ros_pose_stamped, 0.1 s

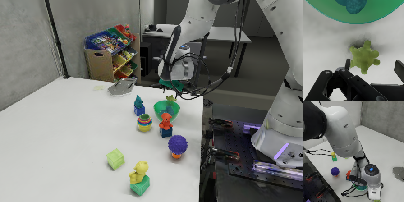R 452 -389 77, 16 -22 -96, 96 -17 20, 80. Camera 326 550 640, 21 -81 -54, -97 -26 0
pose: {position: {x: 0.4518, y: -0.3894, z: 0.0769}, orientation: {x: 0.765, y: 0.629, z: -0.007, w: 0.138}}
gripper: {position: 0.0802}

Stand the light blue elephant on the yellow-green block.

pose: {position: {x: 0.4405, y: -0.3438, z: 0.1269}, orientation: {x: 0.815, y: 0.566, z: 0.069, w: 0.107}}
gripper: {position: 0.0706}
